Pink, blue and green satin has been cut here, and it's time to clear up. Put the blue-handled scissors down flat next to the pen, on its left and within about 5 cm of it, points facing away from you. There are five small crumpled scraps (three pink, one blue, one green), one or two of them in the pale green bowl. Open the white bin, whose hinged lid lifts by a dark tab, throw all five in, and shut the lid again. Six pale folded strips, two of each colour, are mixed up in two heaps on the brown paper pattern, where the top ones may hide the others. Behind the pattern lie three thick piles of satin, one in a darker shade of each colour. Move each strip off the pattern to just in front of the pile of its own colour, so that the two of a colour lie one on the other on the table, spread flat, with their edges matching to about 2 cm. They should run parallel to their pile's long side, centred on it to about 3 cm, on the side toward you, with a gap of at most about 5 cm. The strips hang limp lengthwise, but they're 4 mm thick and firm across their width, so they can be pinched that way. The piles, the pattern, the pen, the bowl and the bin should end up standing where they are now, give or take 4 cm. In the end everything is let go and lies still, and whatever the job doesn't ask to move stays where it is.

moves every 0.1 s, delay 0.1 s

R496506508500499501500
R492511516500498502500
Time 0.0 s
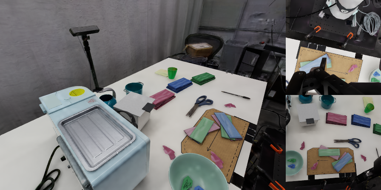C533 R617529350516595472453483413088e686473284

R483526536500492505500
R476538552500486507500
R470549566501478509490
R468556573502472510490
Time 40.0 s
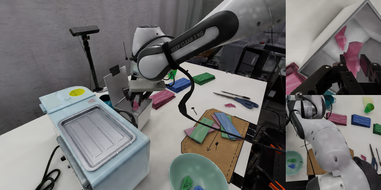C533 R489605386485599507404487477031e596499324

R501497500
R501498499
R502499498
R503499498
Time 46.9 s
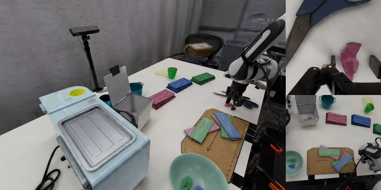C533 R630633417500600500498500400060e635480343

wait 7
R500497498
R501494497
R501495497
R501495497
R501496497500500500460
R501496497500500500460
R501497497500500500460
R502499496500500499460
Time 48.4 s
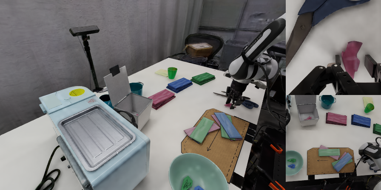C533 R629632418500600500498500400041e635480343

R503497495499500499464
R503498494499500499468
R503498494499500499469
R503498494499500499469
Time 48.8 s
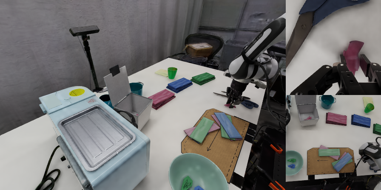C533 R629632418500600500498500400030e635479342

R503498494
R503498494
R503487494
R502476494
R488456490
R471437485500501500490
R446427477
R430426469500502503490
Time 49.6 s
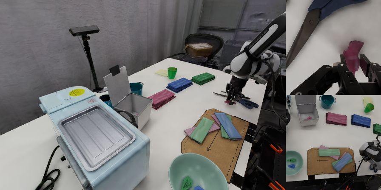C533 R626624419502600502499502400030e637476337

R422433463500502503490
R421441461
R421449462500502501490
R420454465501502501490
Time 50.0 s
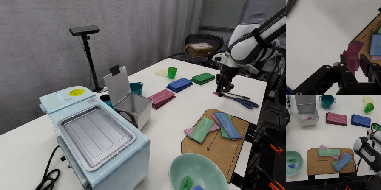C533 R601606413497600504500504400030e642470326

R420459468501502501490
R421462470501503501490
R421464472501503500490
R420467474501503500490
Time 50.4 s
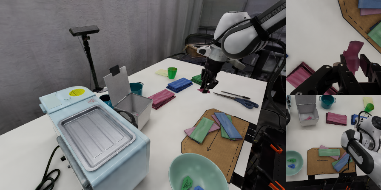C533 R573596404492600506500506400030e641469321

R418471476501503500490
R416476477500503500490
R414481478500503500490
R412484479499503500490
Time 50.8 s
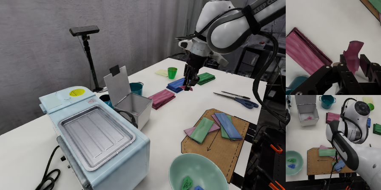C533 R547587396488599508500508400030e634471320

R410488479499504500490
R408491480499504500490
R406499482499504500490
R404506483499503500490
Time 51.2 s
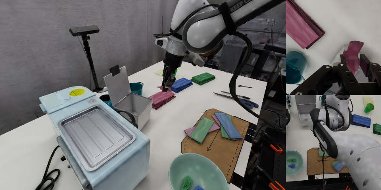C533 R519584389484598508500508400030e622477322

R414521489499503499490
R423534493499504498490
R447541500499504497490
R466542504500504497490
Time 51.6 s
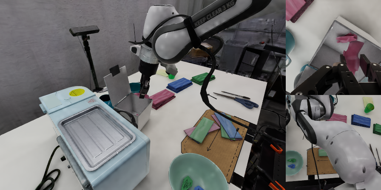C533 R495592385482598507500507400030e606489325

R483531505500503497490
R492520503501503498490
R495504502501503500490
R496494502501503501490
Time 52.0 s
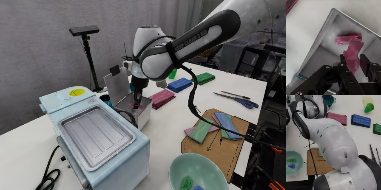C533 R490606385485599506500506400030e598499328

R497489501501503501490
R497487501501503500490
R498488500501503500490
R498489500501503500490
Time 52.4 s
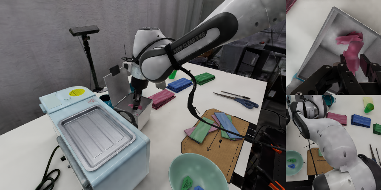C533 R489606386484599506499506400030e597499328

R500491500
R502493499
R503495498
R504496498
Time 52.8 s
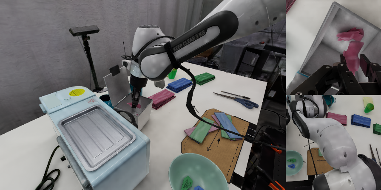C533 R488604386483598507497506400030e597499328

R505497498
R506498500
R506500501
R505501501
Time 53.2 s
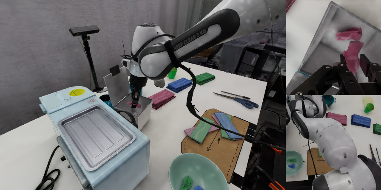C533 R488604385484598507497506400030e597499328

R503501500
R502501500
hold
hold
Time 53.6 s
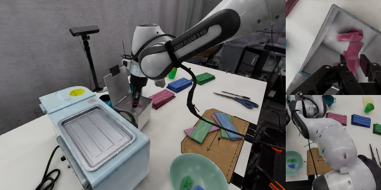C533 R489604386485599507497507400030e597499328

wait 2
R500499500500500500530
R500499500500500500530
R500499500500500500530
R500499500500500500522
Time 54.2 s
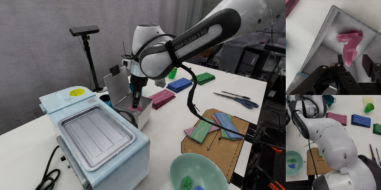C533 R489603386485599507497507400043e598498328

R502490499500500500512
R503481498
R510469489500499500500
R516461480501497499500
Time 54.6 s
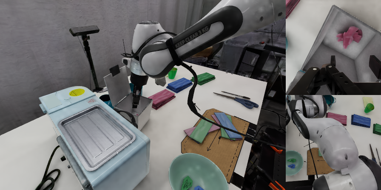C533 R489601386485599507497507400061e599497327

R529464457502493498500
R540469438502489497500
R550480422503485496500
R555488415504482496500
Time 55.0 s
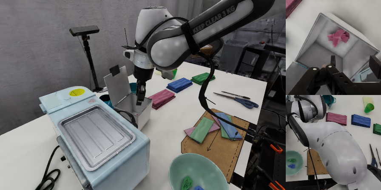C533 R495591375487599508505509401061e606487321

R556495413505479497500
R554500413505478498500
R552504415505477499500
R550506416505476499500
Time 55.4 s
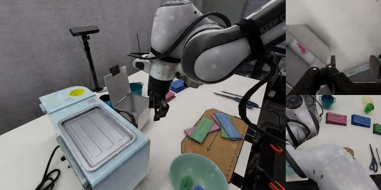C533 R510589349492599511526512404061e620476312

R548509418505477500500
R546511418504478501500
R543517422503481502500
R540521425503484502500
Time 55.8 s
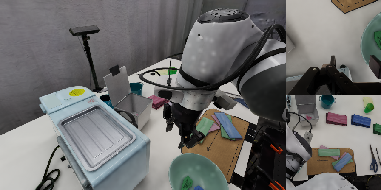C533 R525593323494599514548515414061e631470306

R529528444502489503500
R517534461500493504500
R503535482499497504500
R494534495499498504500
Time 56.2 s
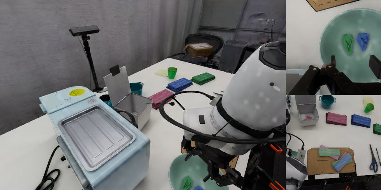C533 R536602306493598516558517420061e636469303

R488525499499499503500
R485516500498500503500
R485508500498500503500
R484502501498500503500
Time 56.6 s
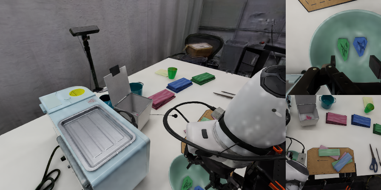C533 R538609305493598516558517421061e632470303

R484501501499500503500
R484500500499500503500
R486501500
R490502500
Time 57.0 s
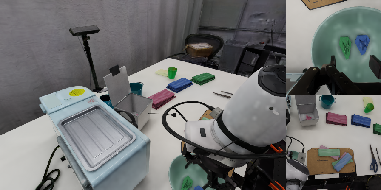C533 R536609305491598515558518420061e632470303

R494503499
R497502499
hold
hold
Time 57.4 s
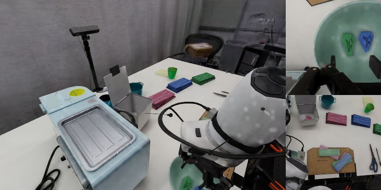C533 R534610305490598515558518420061e630471303

R501498500
R502498500
R502499500
R502499500
R502499500
R502499500
R502499500
R502499500
R502499500
R502499500
R502499500
R502499500
R502499500
R500508502499499500492
R499517504498499499492
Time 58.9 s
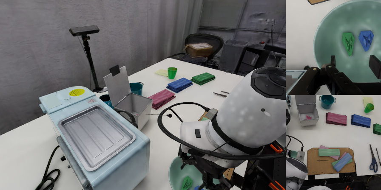C533 R534610305490598515558518420059e629471303

R496531507497498498485
R492543508495497498491
R491544507496497498493
R490541505497497498500
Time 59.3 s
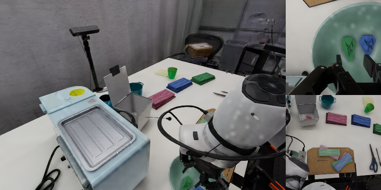C533 R535615307491599513558516420043e626472304

R488531502498498499500
R487523501498497500500
R488518502
R490515503
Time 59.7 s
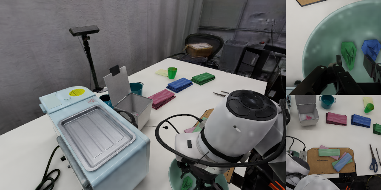C533 R535623307493599511559513420043e619476305

R491514504
R492514505
R492512505
R492510505
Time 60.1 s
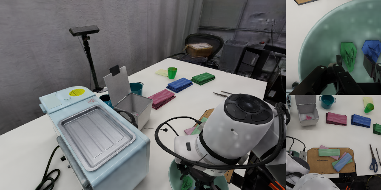C533 R534626307493599511559513420043e617477305

R491508505
R491507505
R492506504
R495505502
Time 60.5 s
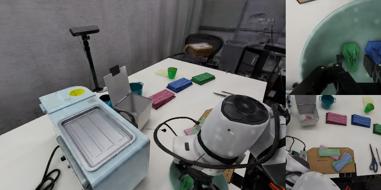C533 R533627308492599510560513421043e616478305

R497503500
R499501499
hold
hold
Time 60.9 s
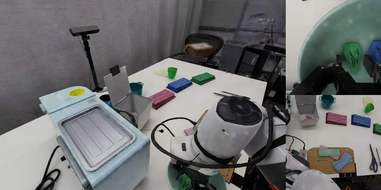C533 R532628309492599510561513422043e614479306

hold
hold
hold
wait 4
R501500499500501500460
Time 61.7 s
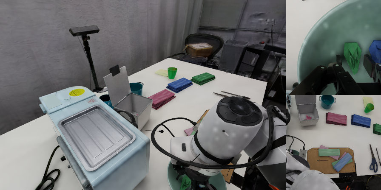C533 R532628308492599510561513422043e614479305

R502500500500501500460
R502500500500501500460
R501499500500501500471
R501499500500501500471
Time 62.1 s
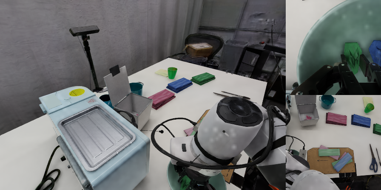C533 R532628308492599511561513422028e614479305

R501499500500501500471
R501500500
R501500500
R501499500
R501499500
R501500500
R501499500
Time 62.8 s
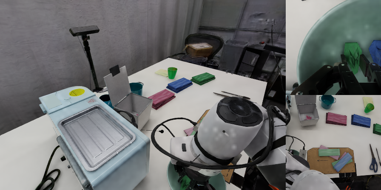C533 R532628308492599511560513421028e615478305

R501499500
R501500500
R501499500
R501500500
R501500500
R501500500
R501500500
R501500500
R501500500
R501500500
R502490499
R503480498
R504455495
R506433492
R503414499
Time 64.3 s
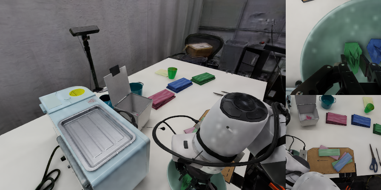C533 R532623308491599511559514420028e619476305

R501405508
R492411531499497500490
R483420549499497500490
R471437566499497500490
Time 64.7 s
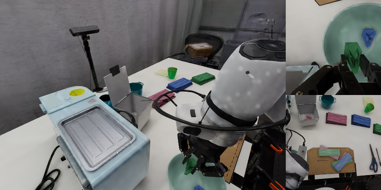C533 R531598310490599511558514420028e635469304

R463451575498497499490
R456465579498497499490
R451474580498497499490
R447485581498497499490
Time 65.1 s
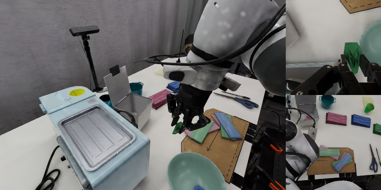C533 R524582332488599510557515420028e638468307

R444492582498496499490
R441502583498496500490
R440508584498496500490
R438519583498496500490
